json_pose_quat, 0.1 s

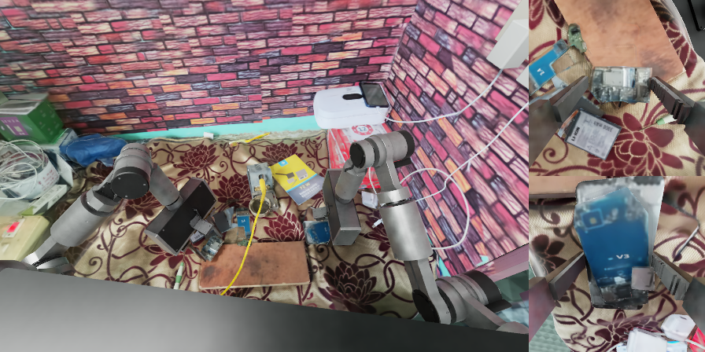R 470 -127 51, 0 0 -100, 99 13 0, 66. L 390 178 59, -12 -32 -94, -93 36 -1, 67. Base. Head 7 52. Camera 145 7 687, 61 8 -79, 12 -99 0
{"right": {"position": [0.470, -0.127, 0.051], "rotation": [0.002, 0.659, 0.752, 0.000], "gripper": 0.066}, "left": {"position": [0.390, 0.178, 0.059], "rotation": [0.140, 0.557, -0.812, 0.101], "gripper": 0.067}, "base": [0.000, 0.000, 0.000], "head": [0.119, 0.901]}

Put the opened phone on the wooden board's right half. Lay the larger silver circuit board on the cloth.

{"right": {"position": [0.433, -0.080, 0.054], "rotation": [0.004, 0.696, 0.718, -0.001], "gripper": 0.048}, "left": {"position": [0.425, 0.226, 0.061], "rotation": [0.132, 0.615, -0.770, 0.106], "gripper": 0.048}, "head": [0.119, 0.900]}
